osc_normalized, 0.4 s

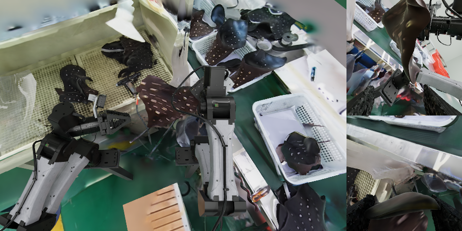R 193 -241 288, 65 -5 -75, -59 -67 -46, 67. L 94 47 292, 26 -95 -17, -58 -30 76, 56. Camera -174 -110 880, 42 -1 -91, -4 -100 0

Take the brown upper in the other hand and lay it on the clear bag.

[0.006, 0.092, 0.008, -0.027, -0.004, 0.049, 0.42, -0.002, -0.002, -0.001, 0.003, -0.001, 0.006, -0.20]
